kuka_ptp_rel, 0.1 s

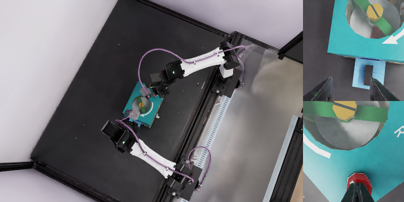R joints 42 104 92 -58 -4 -11, 305 -20 153, 19 27 -94, 80 -60 -1, 0. L joints -8 97 87 -62 28 73, 356 173 189, 20 -51 -84, -98 -12 -16, 34. Camera 192 275 1369, 9 -20 -98, -90 -43 0

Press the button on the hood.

R: PTP_REL {A1 0.02, A2 0.12, A3 2.30, A4 -2.11, A5 0.01, A6 0.03}
